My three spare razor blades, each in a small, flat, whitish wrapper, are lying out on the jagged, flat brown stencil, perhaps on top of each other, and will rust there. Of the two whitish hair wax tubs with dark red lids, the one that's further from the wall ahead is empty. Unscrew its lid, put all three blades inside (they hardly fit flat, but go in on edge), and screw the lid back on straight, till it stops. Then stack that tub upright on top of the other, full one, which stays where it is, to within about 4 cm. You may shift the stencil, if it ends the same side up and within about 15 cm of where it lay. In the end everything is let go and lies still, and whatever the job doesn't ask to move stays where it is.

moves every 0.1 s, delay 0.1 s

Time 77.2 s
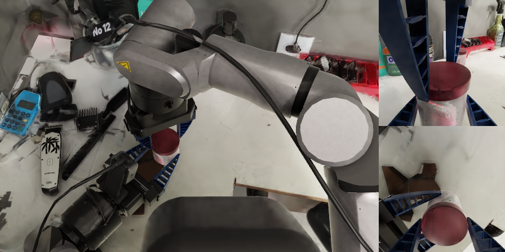C560 R490684349500600500593500536055e543611316 L491691351566501575575500434053e421705239

R500501500500507500490
R500501500500506500490
R500501500500507500490
R500501500500507499490
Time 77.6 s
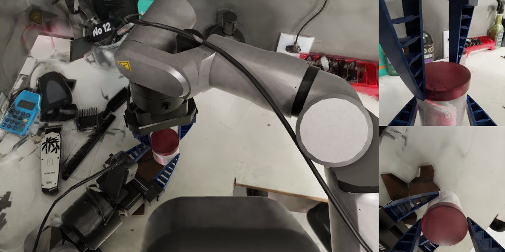C560 R490684349500600500596500528055e543610316 L491691351566501575575500434053e421705239

R500500500500500500490
R500500500500500500490
hold
hold
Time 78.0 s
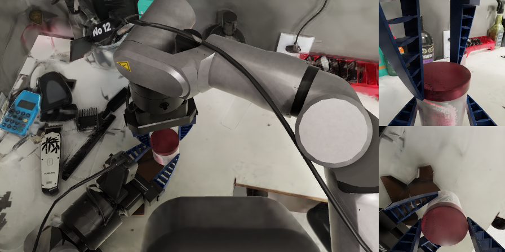C560 R490684349500600500597500524055e543610315 L491691351566501575575500434053e421705239

hold
R500501500500500500518
R500501500500500500518
R500500500500500500514
